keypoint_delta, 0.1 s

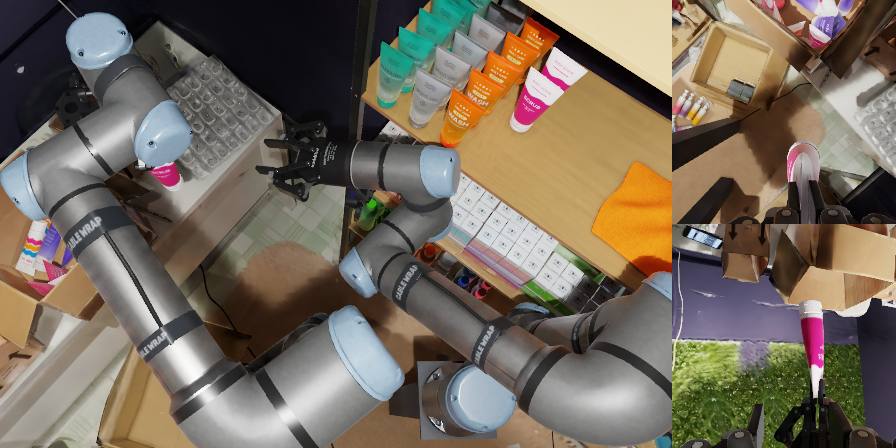R -108 882 405, -91 34 23, -25 0 -97, 48. L -310 900 413, -8 100 -5, -15 4 99, 10. Camera 1463, 1 95 31, 100 -1 0

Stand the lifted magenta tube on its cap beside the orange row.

R498499501501500504499500496 L609470506505499497490500517
